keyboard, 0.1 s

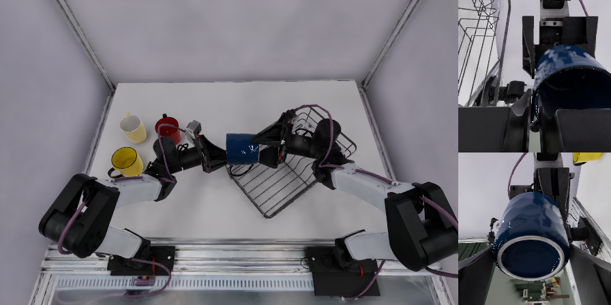R 55 602 366, -97 1 25, 1 100 -2, 86. L -10 645 365, 94 2 35, 1 -100 3, 6. Camera 858, -2 86 50, 100 3 0

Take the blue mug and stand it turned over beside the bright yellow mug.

R> d4 f1 w2 l1 L> a8 j2 x6
